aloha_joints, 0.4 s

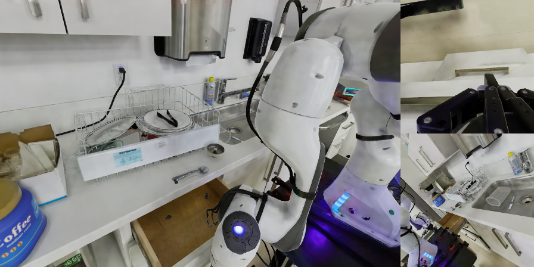R joints 70 46 2 -125 -46 159 124, 141 437 14, 16 -16 -97, 17 98 -13, 0. Camera -31 704 675, 66 -55 -50, -61 -79 7
[1.218, 0.796, 0.037, -2.190, -0.795, 2.782, 2.158, 0.00]

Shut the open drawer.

[1.142, 0.830, -0.014, -2.102, -0.813, 2.743, 2.020, 0.00]
